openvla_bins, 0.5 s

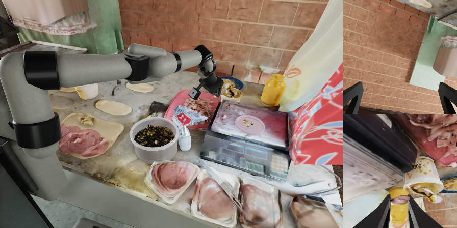R 208 -95 964, 45 54 71, -46 -54 70, 19. L -612 -303 785, 26 -27 93, -94 13 31, 89. Camera 681, 0 -79 -61

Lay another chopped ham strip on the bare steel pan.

166 145 120 134 136 120 50 128 128 128 128 128 128 252
